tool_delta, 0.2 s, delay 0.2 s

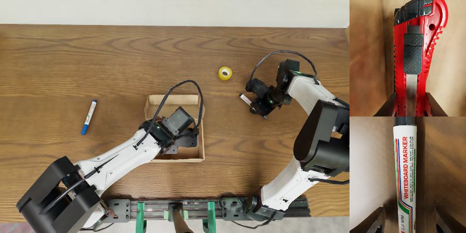R 347 773 313, -13 99 10, 72 2 69, 44. L 11 741 181, 16 95 26, 0 26 -96, 25. Camera 788, 3 94 33, 100 -3 0

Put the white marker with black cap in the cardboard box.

R500500500500500500456 L501499499500500500513
